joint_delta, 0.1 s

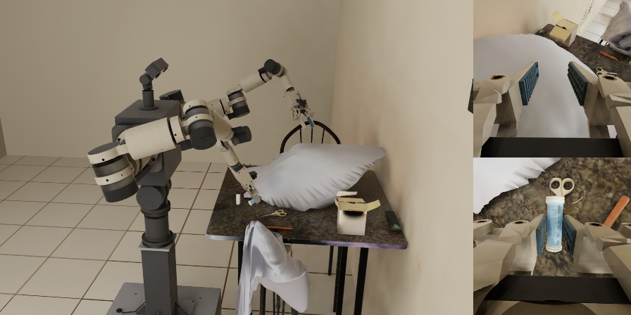R joints 16 100 136 72 -78 28 51, 419 -39 93, 39 33 -86, 53 -84 -8, 19. L joints -17 72 -22 -37 -106 78 33, 630 296 303, 42 -64 -65, -84 -55 0, 36. Camera 514 -1715 876, -10 93 -34, 99 10 0

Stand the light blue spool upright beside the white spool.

R612532407590435357656481 L500500500500500500500501
